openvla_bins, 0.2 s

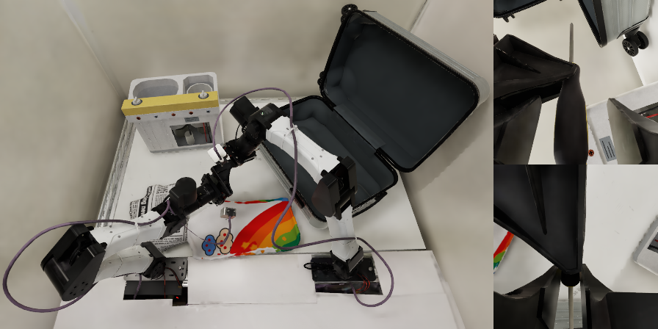R -41 -7 889, -56 56 61, -59 -78 19, 19. L -68 14 883, 75 -44 50, -32 42 85, 64. Camera 949, -2 -53 -85

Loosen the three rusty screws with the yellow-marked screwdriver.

128 128 128 128 128 128 0 128 128 128 128 128 128 189
